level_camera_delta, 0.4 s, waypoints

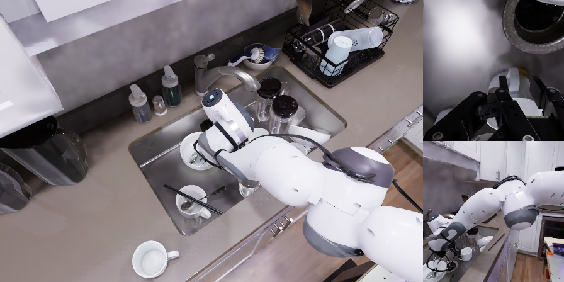R 121 953 596, 35 93 13, -34 0 94, 32. Camera 841, 0 85 53, 100 0 0

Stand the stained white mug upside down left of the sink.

R512536502500496499501
